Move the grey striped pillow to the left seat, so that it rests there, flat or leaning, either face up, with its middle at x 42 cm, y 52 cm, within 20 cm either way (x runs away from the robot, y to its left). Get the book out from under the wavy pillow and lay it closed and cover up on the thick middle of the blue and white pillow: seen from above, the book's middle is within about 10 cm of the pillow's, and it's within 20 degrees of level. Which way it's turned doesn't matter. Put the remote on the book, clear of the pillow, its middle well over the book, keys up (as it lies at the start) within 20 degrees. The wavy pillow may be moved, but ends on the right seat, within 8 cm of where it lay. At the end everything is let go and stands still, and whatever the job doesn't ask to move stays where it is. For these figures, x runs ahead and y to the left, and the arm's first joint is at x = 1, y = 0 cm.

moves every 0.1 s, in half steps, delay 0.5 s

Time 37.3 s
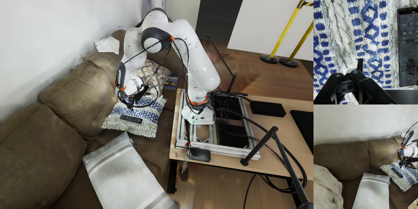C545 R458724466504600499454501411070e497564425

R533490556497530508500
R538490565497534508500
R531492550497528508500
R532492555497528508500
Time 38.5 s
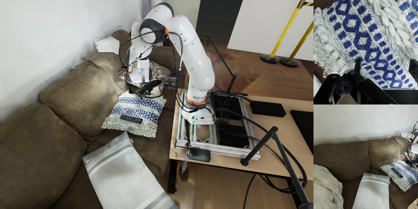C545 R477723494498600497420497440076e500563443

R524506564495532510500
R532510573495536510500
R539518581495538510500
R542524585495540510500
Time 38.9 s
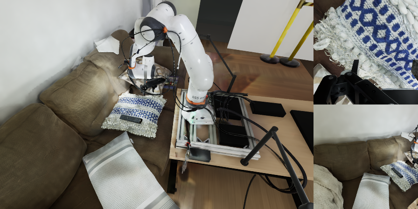C545 R483722504496600498412496452082e501563448

R541528584495540510500
R541532584495540510506
R540536582497540508506
R539538581497540508500
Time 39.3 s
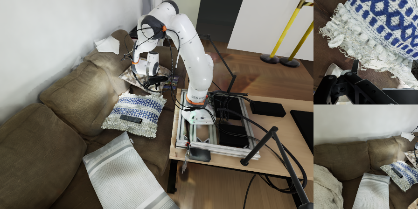C545 R489722513493600499406493467082e503564454

R540544579497540508500
R541548581498542507500
R542550578498544507500
R542554578498544507500
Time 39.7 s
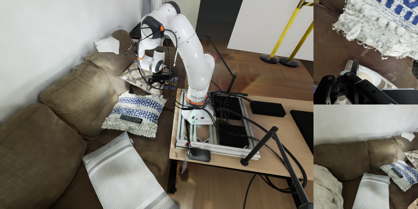C545 R498724525490599500402490486088e504567462

R543558577499544508500
R543558577499544508500
R545564575499544508500
R545566572499544508500
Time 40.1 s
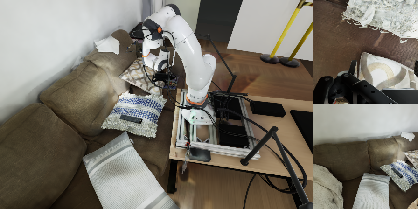C545 R507729535488599503401488503088e505572470

R545570572499544508500
R526556554498534507500
R528558553498534507500
R529560554499536508500
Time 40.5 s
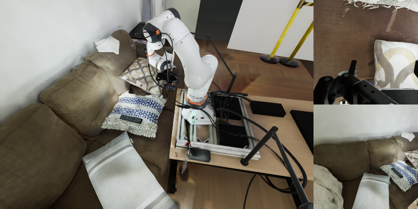C545 R516735545487599506404486522088e506579477

R536566562499540508500
R528556550499532508500
R530560553499532508500
R533562556499536508500
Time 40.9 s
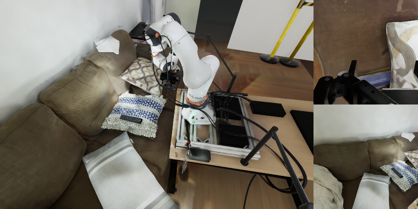C545 R524741553487599508409485538088e508587484

R538568562501540510500
R528558550499532508500
R532562552499534508500
R533566556501536510500
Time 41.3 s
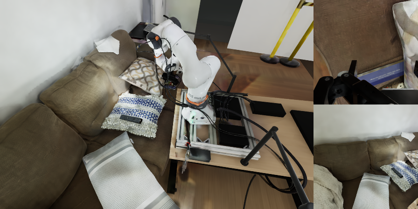C545 R530747559488599511415484551088e510594490

R538570562501540510500
R528560550501532510500
R524562546499528508500
R517562541501526507500
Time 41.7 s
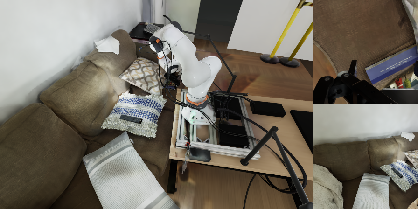C545 R537753566489598513424483563088e513602494

R513560539501524507500
R511556533501522507500
R504554526501516507500
R499550520501512507500
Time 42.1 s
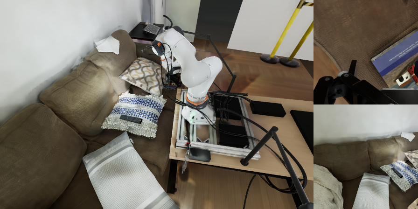C545 R544759572490598516434481573088e516609498

R495546515500510506500
R492542512500508506500
R491540511500508506500
R492540509500508506500
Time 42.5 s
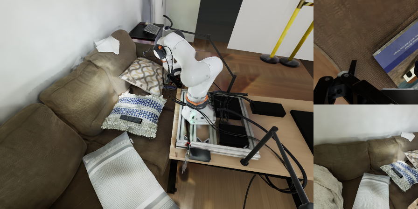C545 R547765576490598517440480578088e519616500

R494540508500508506500
R494534508500506506500
R494528508501506507500
R494522508501508507500
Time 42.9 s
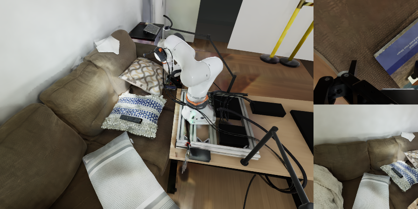C545 R547769577490598517441480578088e519620500

R492520507501508507500
R491518505500506506500
R491518505500506506500
R491518502500506506500
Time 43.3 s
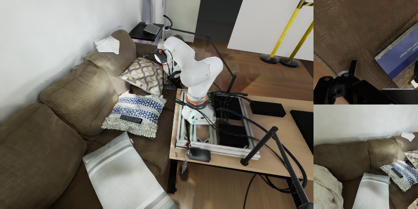C545 R547771577490598517441481578088e520623500

R494514500500504506500
R497510500
R494510500
R494510500
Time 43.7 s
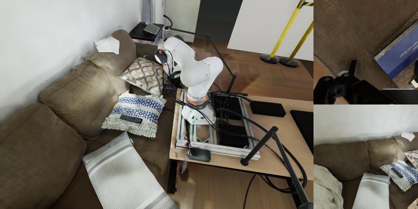C545 R547772578490598518442480579088e520623500

R483502505496500501500
R470494511493500498500
R467500513492498497500
R469504514492498497500
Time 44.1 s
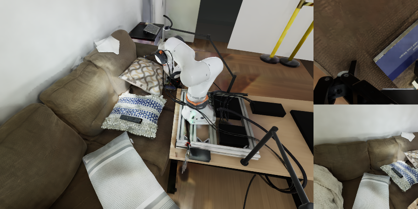C545 R547773578489598518443479580088e521624501

R484514506493498495500
R495522504495498497500
R495518510495498497500
R490510519495496497500
R484506527e507518502
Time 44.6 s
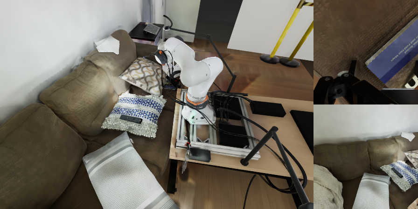C545 R542772581489598517444480580088e520625500

R478500535500496497500e507516502
R476494537503496500500
R473486539508498503500
R470480539511498506500
